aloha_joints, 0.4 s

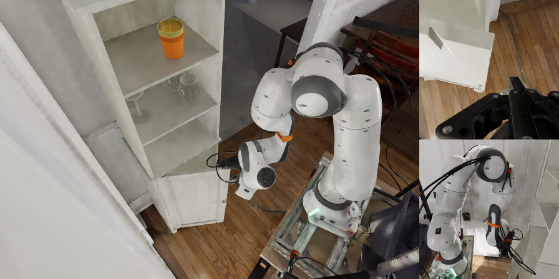R joints 13 23 5 -153 -126 151 -8, 347 75 307, 42 -24 -87, -48 -88 1, 0. Camera 99 598 1385, 37 -46 -81, -78 -63 0
[0.221, 0.405, 0.081, -2.668, -2.198, 2.629, -0.146, 0.00]

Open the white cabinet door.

[0.111, 0.282, -0.012, -2.640, -2.305, 2.805, -0.313, 0.00]
